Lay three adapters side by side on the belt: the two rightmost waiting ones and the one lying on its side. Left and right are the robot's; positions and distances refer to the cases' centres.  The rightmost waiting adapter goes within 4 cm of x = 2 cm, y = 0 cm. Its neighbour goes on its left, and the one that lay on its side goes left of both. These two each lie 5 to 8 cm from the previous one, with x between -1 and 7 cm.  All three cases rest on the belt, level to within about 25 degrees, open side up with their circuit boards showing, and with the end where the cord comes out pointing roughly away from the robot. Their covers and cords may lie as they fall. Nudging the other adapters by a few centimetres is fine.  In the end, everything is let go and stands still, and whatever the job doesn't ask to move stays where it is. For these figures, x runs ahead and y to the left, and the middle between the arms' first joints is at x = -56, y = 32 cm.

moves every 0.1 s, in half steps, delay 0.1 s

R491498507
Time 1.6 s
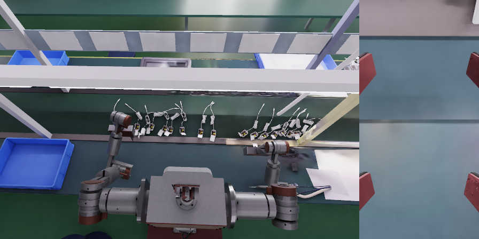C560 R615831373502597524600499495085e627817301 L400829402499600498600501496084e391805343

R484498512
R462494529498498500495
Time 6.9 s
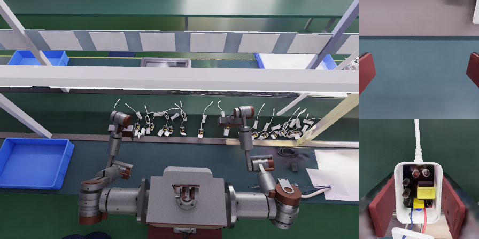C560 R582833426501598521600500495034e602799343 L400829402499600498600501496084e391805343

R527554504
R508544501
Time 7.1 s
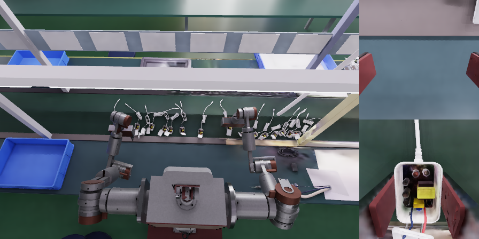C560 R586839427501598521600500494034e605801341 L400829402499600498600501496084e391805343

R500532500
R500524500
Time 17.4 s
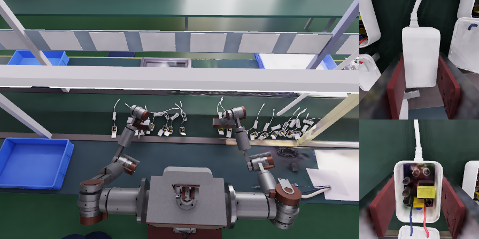C560 R570843428500598521600501495034e601799343 L425843422501600500599499483024e400799352

R500514500500500500517
R500506500500500500517
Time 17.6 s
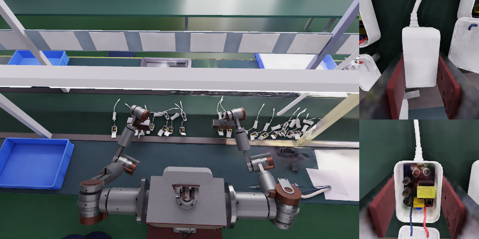C560 R570845428500598521600501495039e601800343 L425843422501600500599499483024e400799352

R500502500500500500508
hold
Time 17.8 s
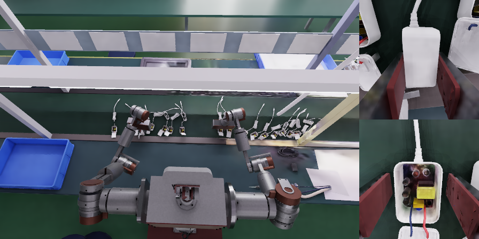C560 R570845428500598521600501495050e601800342 L425843422501600500599499483024e400799352

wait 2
R500490498 L500488500498498500490
R500478498500498498500 L500476500
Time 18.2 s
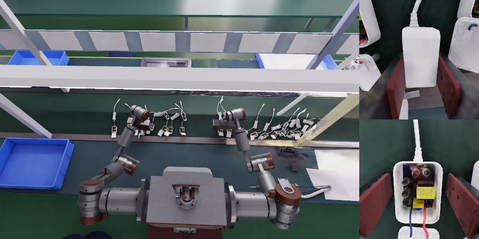C560 R570845428500598521600501495050e601800342 L425843422501600499599499483024e400799352

R497456496501496496500 L504446499494496499490
R497436494503496494500 L504422499488492500490
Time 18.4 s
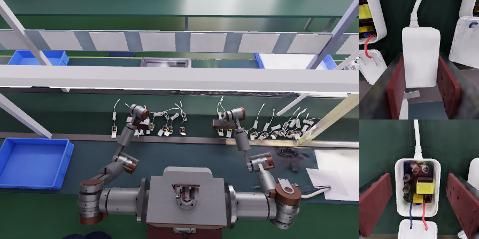C560 R570843427501598521600500496050e601799343 L424840422500600498599500484024e401797354

R483430482507486481500 L510396503486490500490
R470434470512476470500 L514380500486488500490
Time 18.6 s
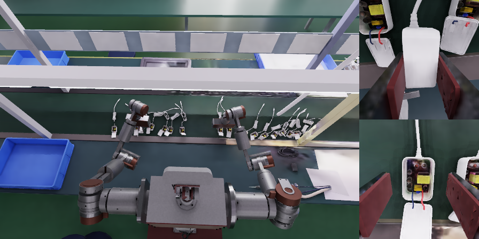C560 R570836426505597523600495499050e601798345 L425830422500600493599499488024e403792359

R452450460517470463500 L532378500484486498490
R445464453518468457500 L548384497480486499490
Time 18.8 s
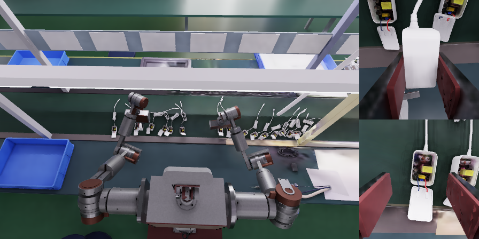C560 R566829423514595529598483508050e599798345 L427818422501599487600498493024e407784365

R440468448518466455500 L572402496483470496490e548420544
R440468448518464455500 L588420494487452496490e552438527
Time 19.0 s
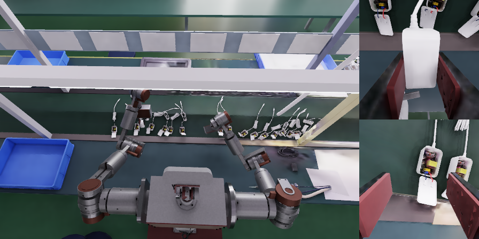C560 R560826417525589538592466519050e596798345 L433807421503598479600498502024e413776370

R440468448518464455500 L604446490489448495490
R440468448518466457500e459504494 L618462490491446495490
